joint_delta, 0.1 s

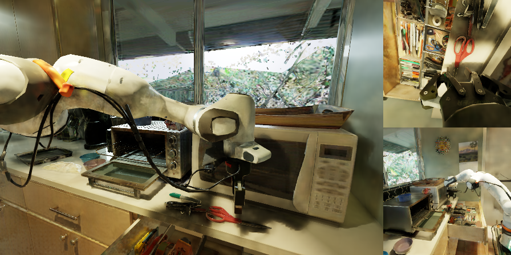R joints -16 46 -29 -67 22 111 26, 625 -434 72, 1 -2 -100, 95 32 1, 53. Camera 125 -546 410, 86 48 -17, 48 -88 0

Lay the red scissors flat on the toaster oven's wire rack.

R475547503579512455552501
